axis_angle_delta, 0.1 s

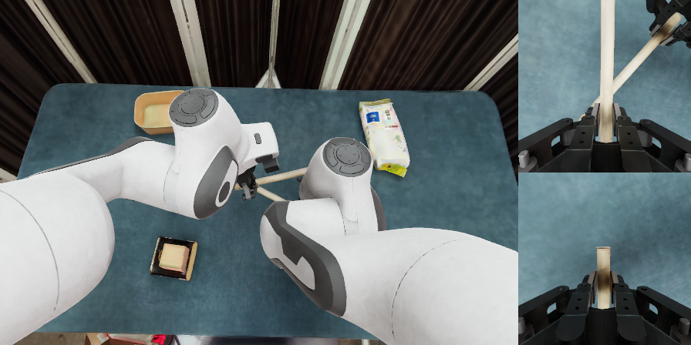R 412 -186 100, 0 2 -100, -88 47 1, 16. L 471 -51 154, 3 -22 -98, -97 -23 2, 14. Camera 223 -67 837, 37 0 -93, 1 -100 1

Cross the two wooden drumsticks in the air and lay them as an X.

right position: 0.6 2.9 0.4; rotation: -0.05 0.00 -1.00 10.3; gripper: 0.0
left position: -5.5 4.5 -1.3; rotation: -0.07 -0.09 0.99 22.5; gripper: 0.0
